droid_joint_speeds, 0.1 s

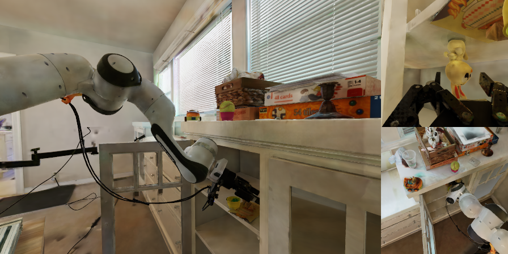R joints 21 63 -36 -86 -81 154 142, 766 -195 82, 50 -74 -46, 83 56 1, 69. Camera 176 -477 388, 65 76 -4, 76 -65 -2

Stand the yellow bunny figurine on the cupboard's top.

[-0.12, 0.11, 0.03, 0.18, 0.04, 0.02, -0.06, 0.21]
